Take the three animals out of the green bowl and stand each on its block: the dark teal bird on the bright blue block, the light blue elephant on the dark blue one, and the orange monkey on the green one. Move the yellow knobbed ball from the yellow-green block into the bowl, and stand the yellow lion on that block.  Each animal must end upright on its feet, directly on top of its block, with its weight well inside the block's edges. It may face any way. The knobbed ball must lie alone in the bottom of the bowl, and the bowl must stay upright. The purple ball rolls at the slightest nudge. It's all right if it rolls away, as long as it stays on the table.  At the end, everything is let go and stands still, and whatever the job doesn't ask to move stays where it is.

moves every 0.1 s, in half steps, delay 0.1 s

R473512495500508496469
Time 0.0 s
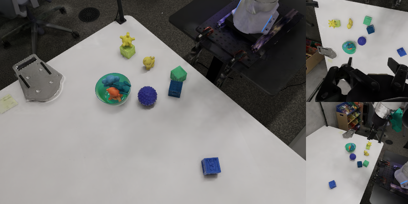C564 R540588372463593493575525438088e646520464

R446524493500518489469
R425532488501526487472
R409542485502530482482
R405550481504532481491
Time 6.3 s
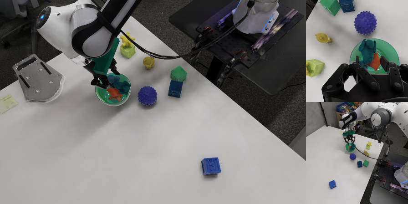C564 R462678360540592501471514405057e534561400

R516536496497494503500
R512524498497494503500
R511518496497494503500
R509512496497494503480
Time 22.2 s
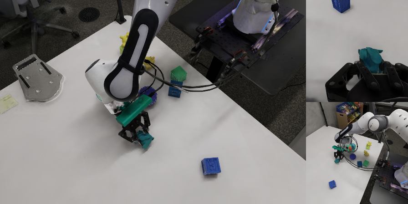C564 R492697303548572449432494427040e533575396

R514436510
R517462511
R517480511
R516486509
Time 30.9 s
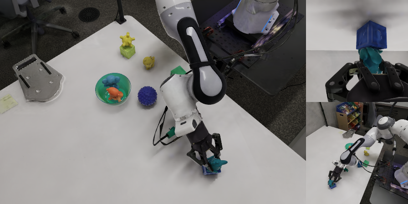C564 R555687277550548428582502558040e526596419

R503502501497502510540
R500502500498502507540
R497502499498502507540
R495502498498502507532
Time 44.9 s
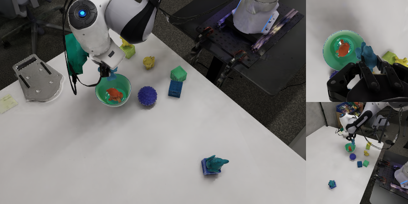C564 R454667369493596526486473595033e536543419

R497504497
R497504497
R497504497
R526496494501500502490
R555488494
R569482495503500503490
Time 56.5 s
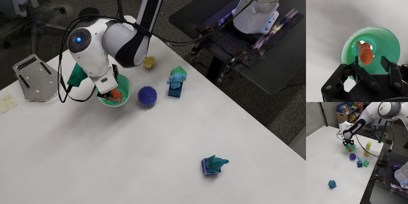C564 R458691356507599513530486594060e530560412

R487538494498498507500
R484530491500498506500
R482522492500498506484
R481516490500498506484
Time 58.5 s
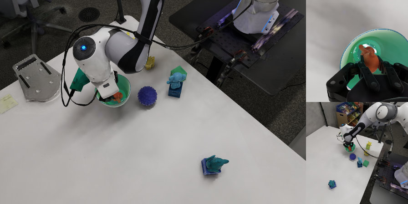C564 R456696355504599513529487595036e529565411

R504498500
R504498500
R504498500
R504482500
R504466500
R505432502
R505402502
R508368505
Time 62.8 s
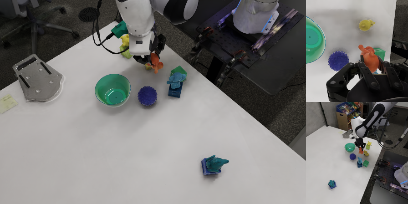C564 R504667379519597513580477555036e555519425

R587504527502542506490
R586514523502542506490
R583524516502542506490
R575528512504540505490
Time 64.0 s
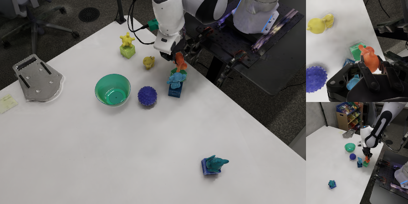C564 R528678386523597508594475524036e559517424

R492530479500504504490
R490530480500504504490
R490530480500504504490
R488524481502504506490
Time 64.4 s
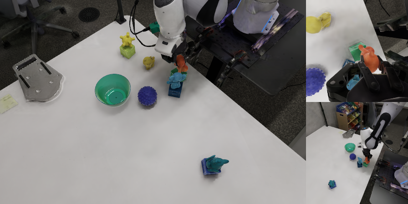C564 R529681385524597508594475522036e557518422

R487520482
R484514480
R484512480
R482510481
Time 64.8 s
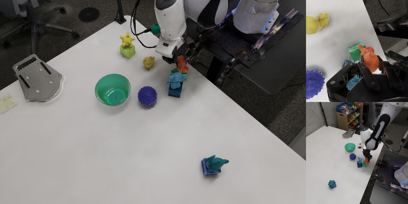C564 R530682385524597508594475521036e556519422

R482510481
R485510484
R489510487
R493506494
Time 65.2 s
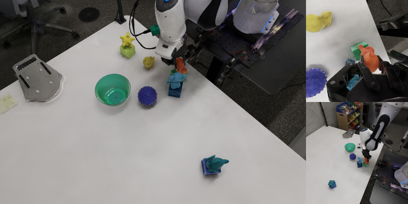C564 R528682383522597509595477521036e555520421

R497504497
hold
hold
R501496502
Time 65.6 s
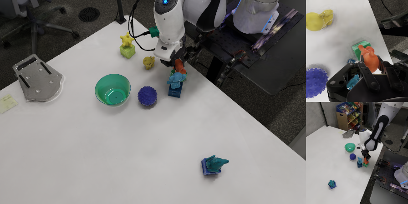C564 R527684383522597508595477521036e554521421

R501496502
R501496502
R501496502
R501496502
R501496502
R501496502
R501496502500500500528
R501496502500500500528
R501496502500500500528
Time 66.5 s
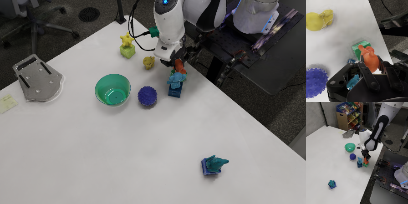C564 R527684383522597508595477521039e554521421

R501496502500500500521
R503498501500500500512
R503498503
R505500502
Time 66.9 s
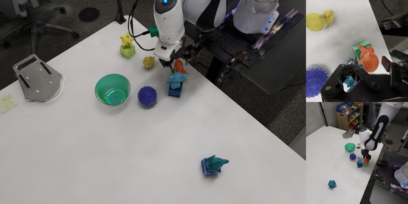C564 R527683383521597508595477521064e554521421

R505500502
R505500502
hold
hold
hold
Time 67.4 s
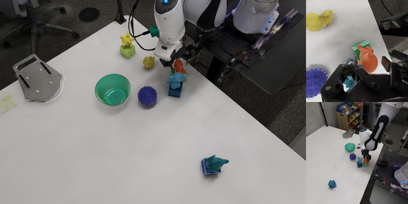C564 R528683383522597509595477521064e555520421

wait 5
R493474498498508501500
R488450496499516503500
R480438503501532504500
R476436511504542505500
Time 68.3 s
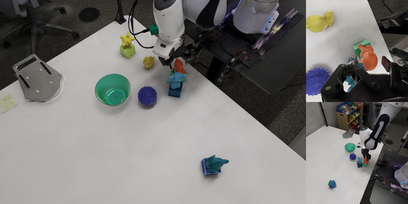C564 R526680382521598506596478516064e556519422

R474446521506550504500
R472456523506554504500
R471466526504556505524
R469472527504556505524
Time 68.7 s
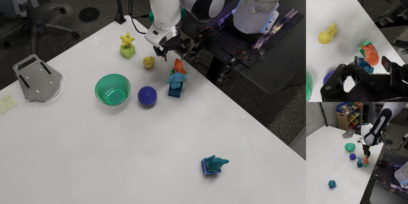C564 R520672385518598502598482489065e563514424

R466476528504558505522
R462480529504558505512
R458484529504558505500
R455488528503558507500
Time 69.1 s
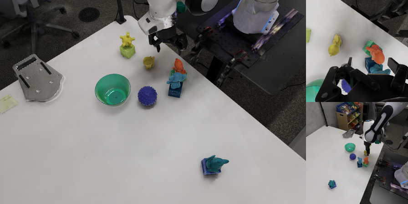C564 R515669390516599499591485462087e566512425

R452490527503558507500
R450492526503558507500
R450494526503558507500
R447494524503558507500
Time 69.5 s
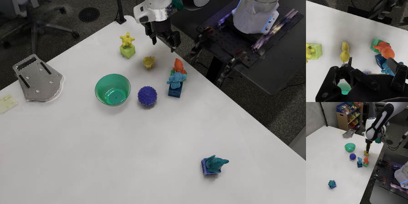C564 R510668394512599497580489441087e567511426

R447496522502558506500
R446498521502558506500
R445498519502558506500
R444502517503558507500
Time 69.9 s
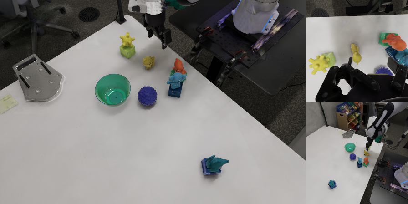C564 R502666400506600496558493418087e566512427

R444504517503558507500
R447508518502558506500
R445510519502558506500
R443514519502558506500
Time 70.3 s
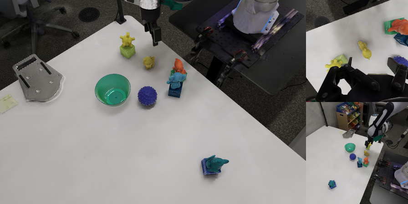C564 R496665405501600496532496405087e566512427

R443518519502558506500
R443522519502558506500
R441524520502558506500
R442524522502558506500
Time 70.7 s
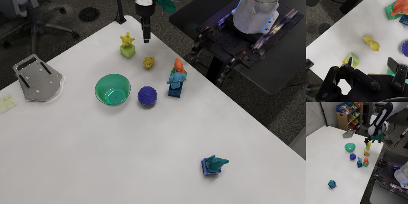C564 R490665409496600498508498400087e565513426

R440526523502558506500
R440526523502558506500
R441528525504556505500
R441530525504556505500
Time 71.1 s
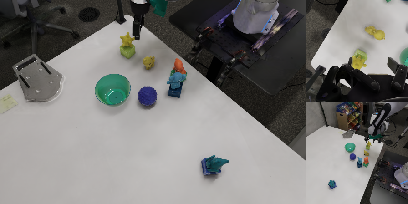C564 R483665413492600500480498402087e562514424

R441532525504556505500
R441534525504558505500
R453532516503542503500
R454534515503538503500
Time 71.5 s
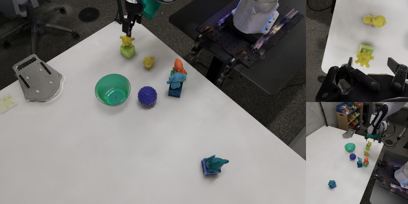C564 R476667418489599504451498413087e559517422

R459534516503536503500
R460532518503534503500
R466528513505526502500
R469530510505522502500
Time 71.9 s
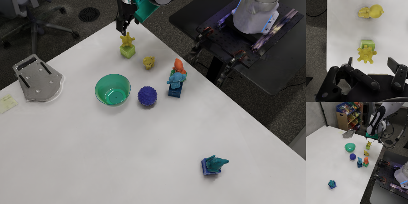C564 R473669420488599506438497421087e556519419

R472530506504522500500
R474532506503522501500
R473534508503522501500
R474534510505522502500
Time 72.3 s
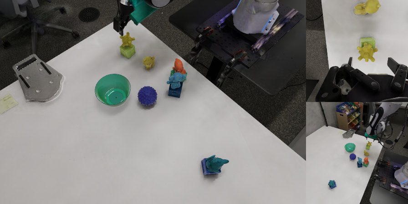C564 R471670421488599507431496428087e554521418

R476532509505518502500
R478528504504512500500
R481524501504506500500
R484520502
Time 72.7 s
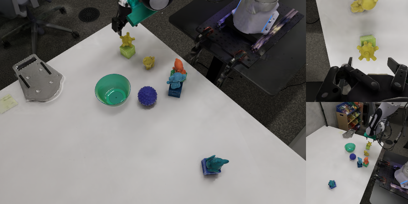C564 R470672422488599508426496433087e553522416

R485518501
R485518501
R487518501
R489516500
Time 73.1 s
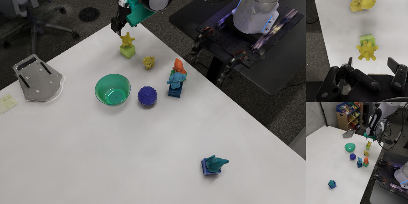C564 R469673422487599509426496433087e552523415

R492514501
R494508502
hold
hold
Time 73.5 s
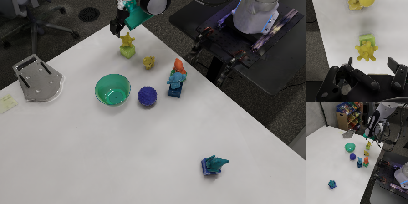C564 R468675422488599510426498433087e551525414

R503494501
R504494499
R506496498
R506496498
R506496498
R506496498
R506496498
R506496498
R502518499
R501542502
R498560505
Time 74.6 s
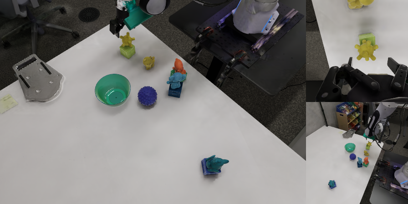C564 R467675422487599510425498434087e550526414

R494574507
R486572508
R479566508
R477554507
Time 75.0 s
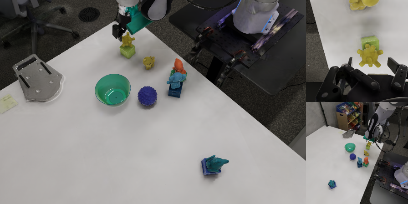C564 R469683423489599511425499434087e547530413

R476544505
R480536503
R482532503
R484526502499498503479
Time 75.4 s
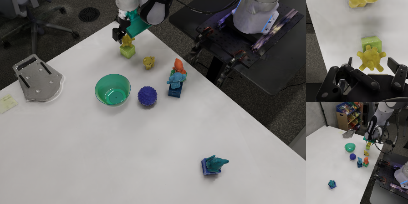C564 R468687423489599511425499434087e544533413

R484522502499498503479
R484518502498498501481
R485518501498498501491
R488518502
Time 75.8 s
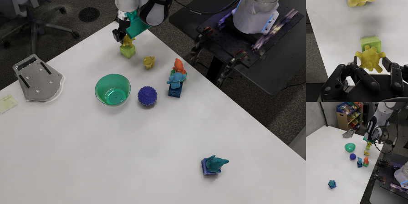C564 R467687423488599511424498434066e543534413

R490518502
R490518502
R492514501
R494508500
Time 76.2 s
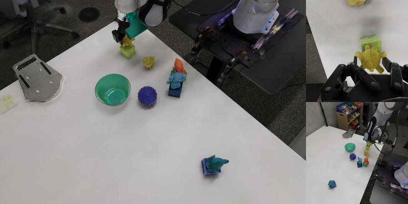C564 R467689424489599510424498435066e542535413

R496500500
R497496499
R500494500501498502460
R502494499500500500460
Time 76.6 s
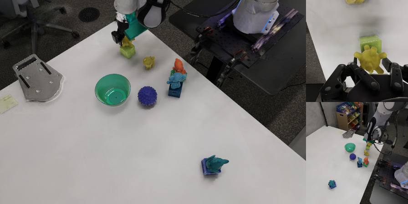C564 R466690424488599510425498434065e541536413

R504496500500500500460
R504496500500500500460
R504496500500500500460
R506496500500500500460
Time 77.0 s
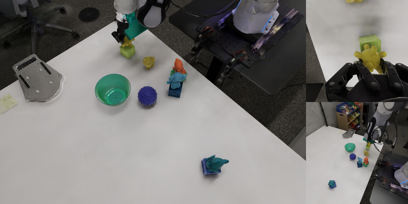C564 R465690424488599510425497434042e541536413

R506496500500500500460
R506496500500500500460
R506496500
R506496500
R504496500
R504498500
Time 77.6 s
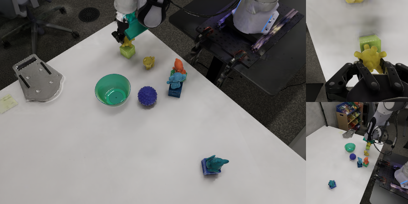C564 R466690424488599510425497434042e542536414

R504484500
R502472499
R500446500
R500426500
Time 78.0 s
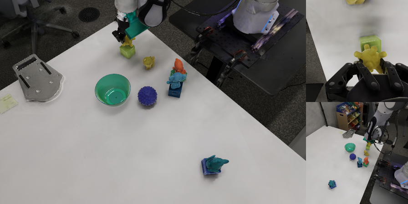C564 R466688423487599510425497434042e543534414

R503436501
R505454502
R508478503
R507494506
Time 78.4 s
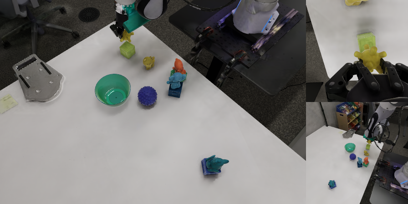C564 R465679423486599509425495434042e547529414

R505500507
R500500506
R497500503
R496500501
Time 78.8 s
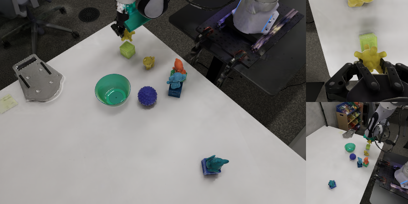C564 R467679424488599510425497434042e547529414

R494500500
R494500500
R494500500
R494500500
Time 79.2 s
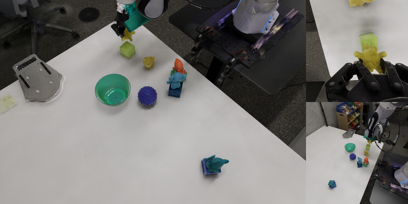C564 R467679424488599510426498433042e547529414

R496500500
hold
hold
hold
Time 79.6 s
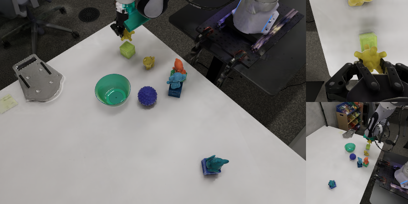C564 R466679424488599510426498433042e548529413

hold
R496492472497510499490
R491482443497518497490
R488476430495520498490
R486474413495524498490
R489476408493528498490
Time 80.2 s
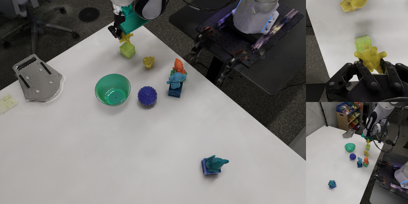C564 R465677417490599510422498438041e548528411

R488478406493530498490
R488484402493532498490
R486488402493532498490
R486494402492532497490
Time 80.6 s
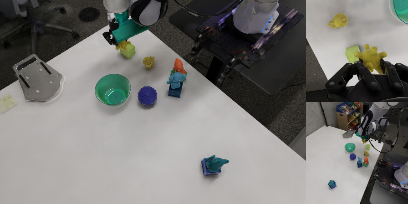C564 R463673401492599508413497450039e551529405

R483502404492532497461
R480508403494532496461
R478514403495532498461
R477520400495532498490
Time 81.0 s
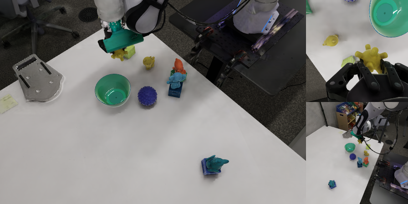C564 R462672387495600506407498463039e552530400

R477524400493532498490
R477528400492532497490
R476536402492532497490
R476544402492532497490
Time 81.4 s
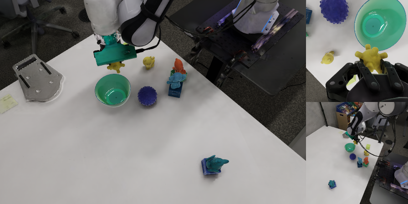C564 R460673373497600504403498477039e551535394

R478550402492532497490
R481572417492530497490
R483590434492528497490
R485598450492524497490
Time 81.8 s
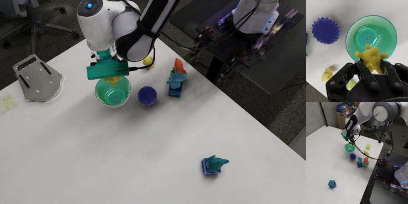C564 R458678363499600503401499488039e549542389

R487580466493518498490
R487572477493512498490
R487562482494508500490
R487556483492506501490
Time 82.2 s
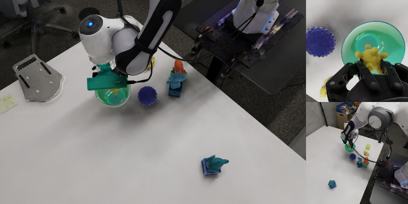C564 R458690359501600503400501495039e546551386

R487552483492506501490
R488546485492506501490
R488542485493506503490
R490538485491506504490
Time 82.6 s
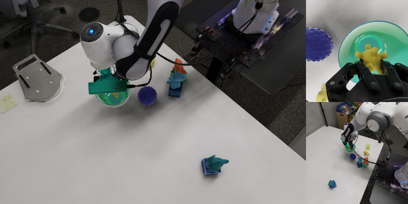C564 R458694359501600504400501495039e544555385

R490536485491506504490
R492534486490506502490
R491534486492506501490
R491528488492506501490
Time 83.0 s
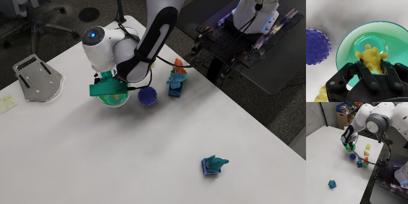C564 R458698359501600504400501495039e543557385

R491522486493506503490
R492518486493506503490
R492514486491506504490
R493514488490506502490
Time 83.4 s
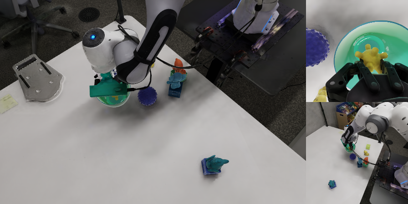C564 R457699359501600504400501495039e543559385

R493514488492506501490
R495514491494504500490
R496510495
R497506497
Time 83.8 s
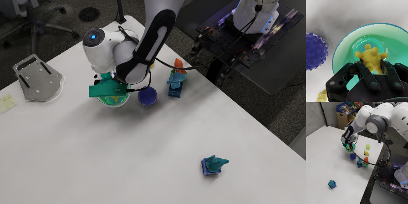C564 R457700358500600501400500498039e542560385

hold
hold
hold
hold
